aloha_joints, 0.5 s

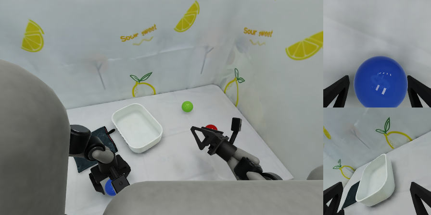R joints 37 62 -9 -141 66 -7 -14, 400 -76 160, 75 66 -1, 48 -56 -67, 89. L joints -48 69 -87 -108 -30 -14 -57, 257 229 29, -31 -3 -95, -60 78 17, 74. Torso joints 658. Base. Camera 61 59 626, 69 0 -72, 0 -100 0
[-0.837, 1.199, -1.517, -1.886, -0.529, -0.240, -0.997, 0.83, 0.647, 1.087, -0.161, -2.467, 1.147, -0.121, -0.242, 0.99, 0.658, 0.000, 0.000, 0.000]

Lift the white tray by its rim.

[-1.000, 1.287, -1.502, -2.014, -0.425, -0.250, -1.119, 0.78, 0.647, 1.087, -0.161, -2.467, 1.147, -0.122, -0.242, 0.99, 0.658, 0.000, 0.000, 0.000]
